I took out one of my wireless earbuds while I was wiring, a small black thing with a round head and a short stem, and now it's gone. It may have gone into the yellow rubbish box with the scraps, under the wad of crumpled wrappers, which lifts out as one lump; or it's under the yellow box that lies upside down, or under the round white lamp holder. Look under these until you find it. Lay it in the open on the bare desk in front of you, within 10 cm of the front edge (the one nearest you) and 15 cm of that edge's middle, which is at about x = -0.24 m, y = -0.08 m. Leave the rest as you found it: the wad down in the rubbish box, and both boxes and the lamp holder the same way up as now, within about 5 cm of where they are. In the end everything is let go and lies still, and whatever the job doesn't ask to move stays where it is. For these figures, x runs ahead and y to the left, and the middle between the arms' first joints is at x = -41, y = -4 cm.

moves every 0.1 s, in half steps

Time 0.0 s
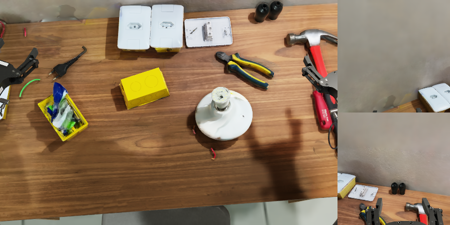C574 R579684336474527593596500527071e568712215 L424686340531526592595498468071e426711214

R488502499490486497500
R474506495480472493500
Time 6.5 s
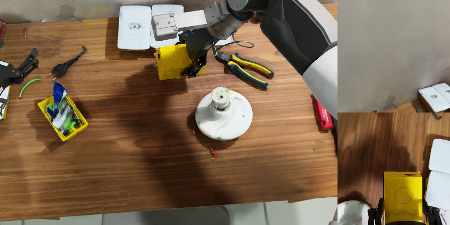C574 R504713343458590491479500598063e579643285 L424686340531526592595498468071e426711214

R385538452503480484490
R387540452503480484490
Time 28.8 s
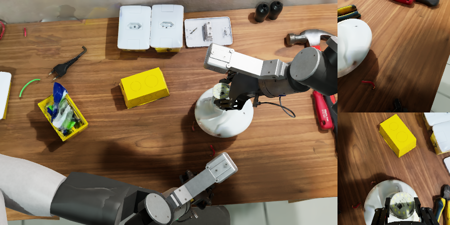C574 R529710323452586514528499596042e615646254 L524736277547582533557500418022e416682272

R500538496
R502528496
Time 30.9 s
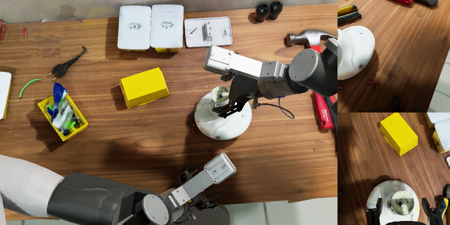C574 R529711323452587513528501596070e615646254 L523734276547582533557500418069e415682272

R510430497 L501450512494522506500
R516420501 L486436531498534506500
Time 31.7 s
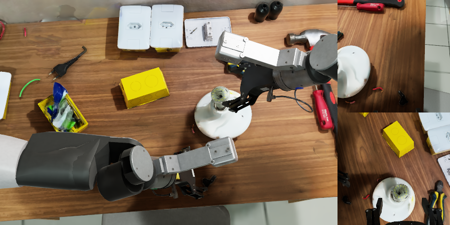C574 R533696322452587513528501596070e617641252 L518719280550586511524499403069e405662277

L496504502
L496502502
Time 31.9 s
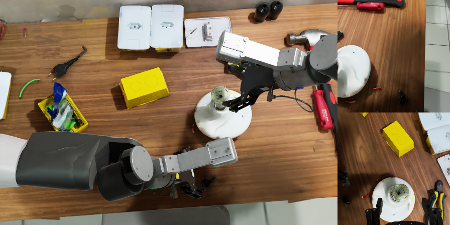C574 R533696322452587513528501596070e617641252 L518719280549586511524499403069e405661278

hold
hold
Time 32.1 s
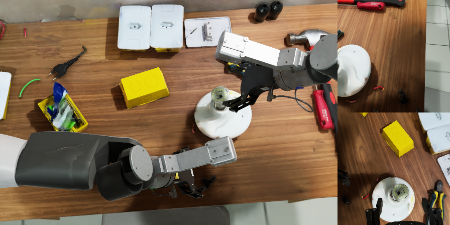C574 R533696322452587513528501596070e617641252 L517719280549586511524499403069e405661278

hold
hold
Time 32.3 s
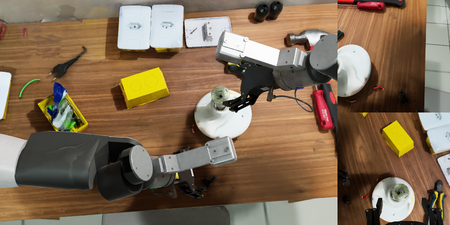C574 R533697322452587513528501596070e617641252 L517719280549586511524499403069e405661278

hold
hold
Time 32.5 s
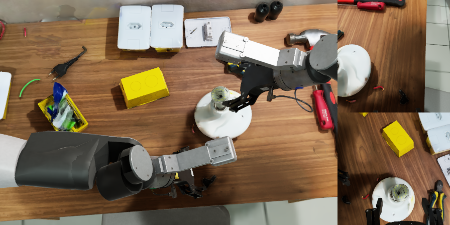C574 R533697322452587513528501596070e617641252 L517719281549586511524499403069e405661278

hold
hold
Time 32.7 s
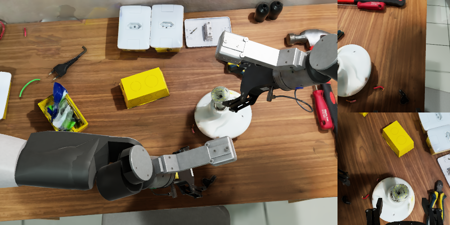C574 R533697322452587513528501596070e616641252 L517719281549586511524499403069e405661278

hold
hold
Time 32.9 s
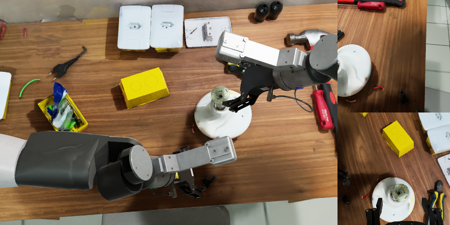C574 R533697322452587513528501596070e616641252 L517719281549586511524499403069e405661278

hold
hold
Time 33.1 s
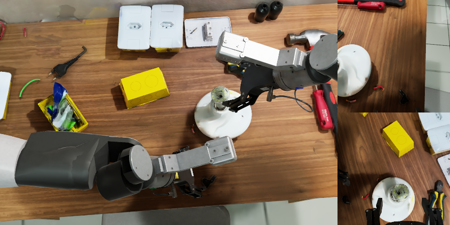C574 R533697322452587513528501596070e616641252 L517719281549586511524499403069e405661278

done
